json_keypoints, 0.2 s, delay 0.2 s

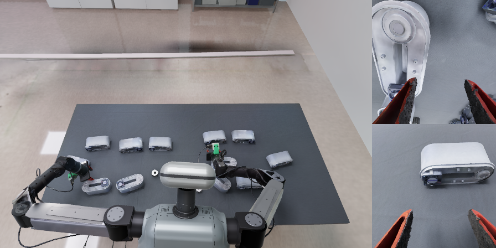R 503 -159 90, 81 11 -57, 14 -99 0, 57. L 301 550 105, 14 -17 -98, 92 39 6, 57. Camera -129 7 1303, 57 1 -82, 5 -100 2
{"right": {"points": [406.1, -172.5, 158.6, 498.2, -121.0, 89.6, 508.7, -197.8, 89.8]}, "left": {"points": [284.8, 570.8, 222.4, 337.0, 565.1, 107.8, 265.9, 534.9, 103.0]}}

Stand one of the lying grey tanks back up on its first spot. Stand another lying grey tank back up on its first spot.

{"right": {"points": [420.1, -169.3, 159.9, 511.7, -116.7, 91.0, 523.0, -194.0, 91.2]}, "left": {"points": [276.1, 595.0, 217.9, 333.6, 598.7, 105.5, 269.2, 554.5, 98.5]}}
